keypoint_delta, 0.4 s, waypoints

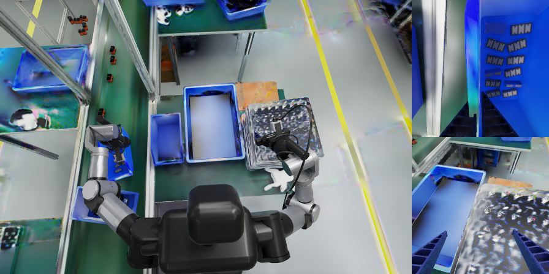R 293 962 388, -27 58 77, 94 1 33, 103. L -468 1149 349, 0 100 -1, -96 0 -29, 8. Camera 1278, 0 94 34, 100 0 0

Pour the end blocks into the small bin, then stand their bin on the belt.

L494472498511501511496500503
